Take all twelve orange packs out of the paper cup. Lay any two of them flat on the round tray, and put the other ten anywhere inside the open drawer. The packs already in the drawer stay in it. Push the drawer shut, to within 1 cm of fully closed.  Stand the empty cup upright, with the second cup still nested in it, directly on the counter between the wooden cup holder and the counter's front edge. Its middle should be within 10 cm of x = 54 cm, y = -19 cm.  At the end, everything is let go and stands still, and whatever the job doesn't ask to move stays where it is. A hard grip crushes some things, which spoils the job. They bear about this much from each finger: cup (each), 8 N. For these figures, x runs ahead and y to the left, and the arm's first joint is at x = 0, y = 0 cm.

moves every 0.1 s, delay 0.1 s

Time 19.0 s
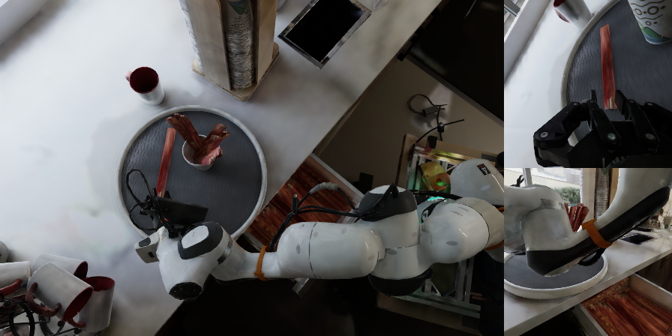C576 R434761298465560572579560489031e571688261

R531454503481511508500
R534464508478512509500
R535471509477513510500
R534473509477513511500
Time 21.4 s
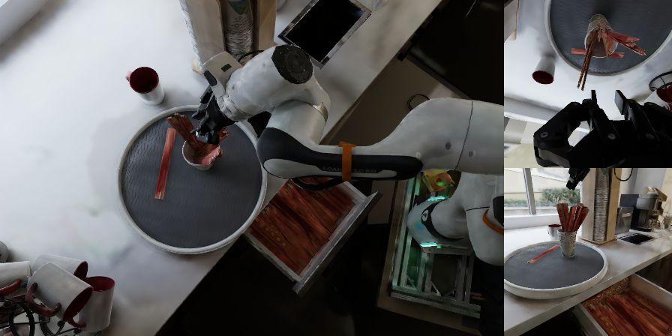C576 R469701327443582501494497400031e617644287

R512498522492508506500
R511499522493507506500
R510500519495506505500
R510501517496505504500
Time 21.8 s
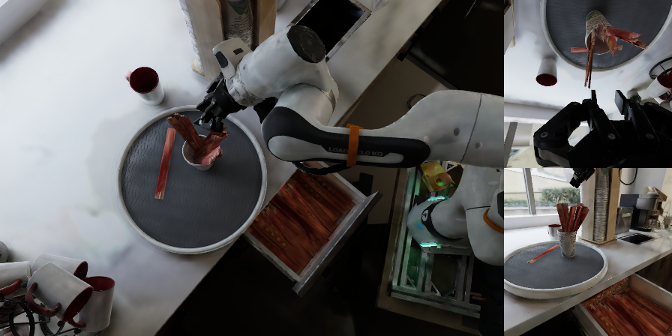C576 R470699331439579497488487402031e618644288

R509502515497505503500
R509502515497505503500
R509503515498505503500
R509503516498504503500
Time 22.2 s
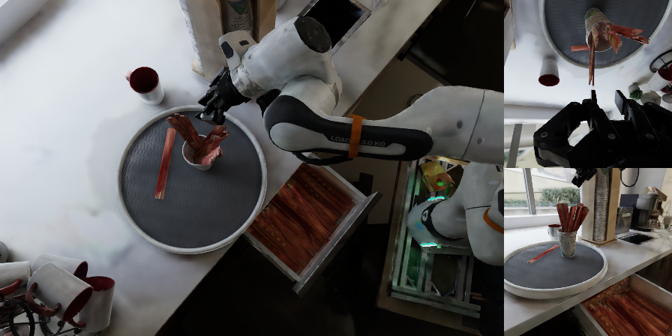C576 R471698334438578496485483403031e619644289

R509503514498504503500
R508504512499503502500
R508505510500503502500
R507505508
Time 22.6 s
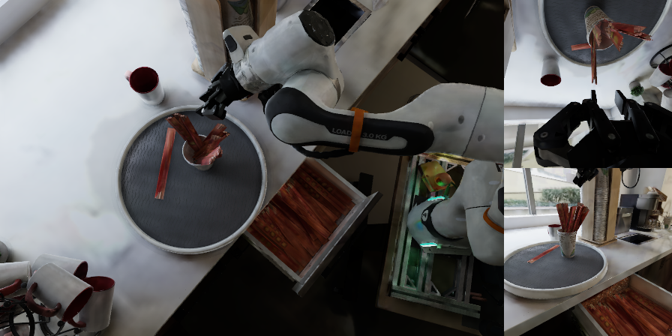C576 R471697336436577495484480403031e619643289

R507505507
R507505507
R507505506
R505503503
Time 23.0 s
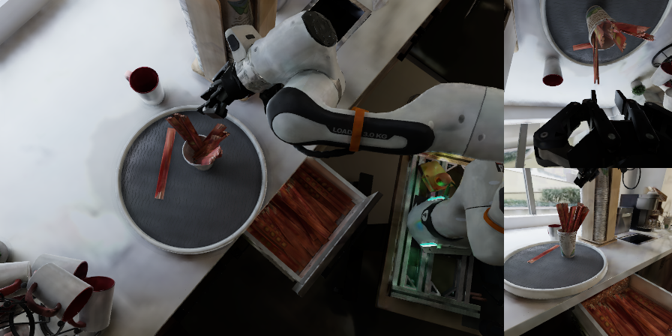C576 R472699337436577496482480404031e620643289

R503501500
hold
R499499498
R498499499
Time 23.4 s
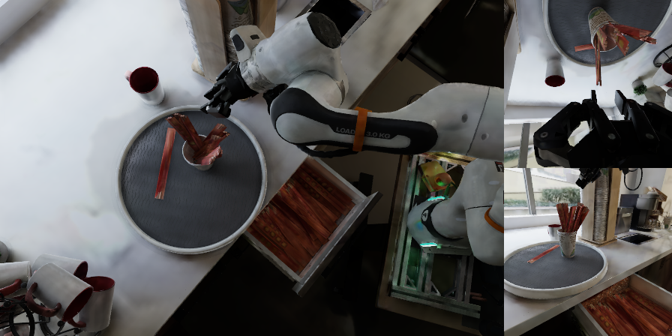C576 R473699338435576497482480404031e621643289

hold
R498500501
R498500502
R498500501
R498500501
hold
R493513500
R487525499
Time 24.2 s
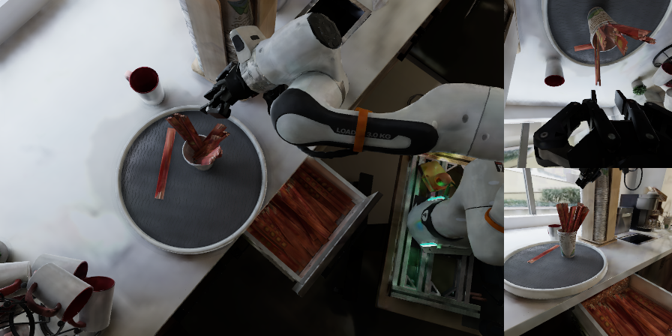C576 R473699337435576497482480404031e621643289

R481538498500500501500
R477546497
R478545498500500502500
R478539498
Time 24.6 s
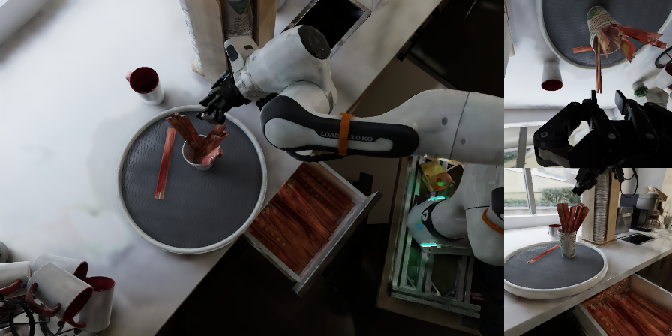C576 R468710336434575496482479404031e615645289

R478533499
R478526500
R477521501
R481512503
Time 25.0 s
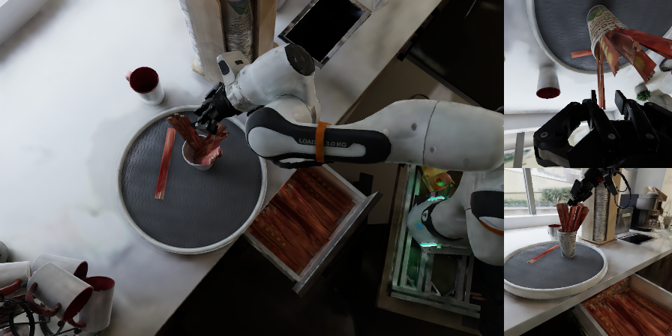C576 R464720335434575496482479404031e609647288

R486506504
R490501504
R493499504
R494499503500500501469
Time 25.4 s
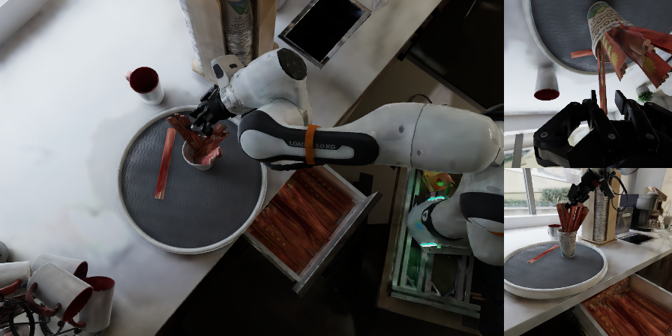C576 R461721335434575496482480404031e606649288

R495500502500500500469
R495501502500500500472
R496501501500500500482
R498501501500500500492
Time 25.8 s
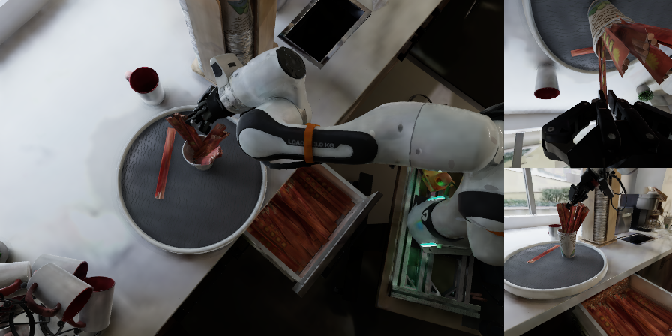C576 R460721336434575496482479404006e606649289

hold
hold
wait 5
R498487503
R496473506
